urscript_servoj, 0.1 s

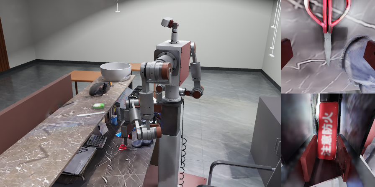R joints 80 -89 -89 -103 7 95 82, 186 -281 44, -4 10 -99, -99 -14 2, 23. L joints -86 -88 150 -107 3 103 -62, 270 188 73, -1 1 -100, 5 -100 -1, 84. Camera -429 1654 1043, 36 -87 -34, -93 -38 0
servoj([1.3969, -1.5485, -1.5557, -1.7973, 0.1198, 1.6596, 1.4294]) # right
rq_move(184) # right
servoj([-1.4943, -1.5359, 2.6193, -1.8604, 0.0438, 1.7979, -1.0821]) # left
rq_move(1) # left

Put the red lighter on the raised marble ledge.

servoj([1.4014, -1.5488, -1.5555, -1.7943, 0.1194, 1.6614, 1.4295]) # right
rq_move(204) # right
servoj([-1.4962, -1.5382, 2.6229, -1.8608, 0.0465, 1.7986, -1.0820]) # left
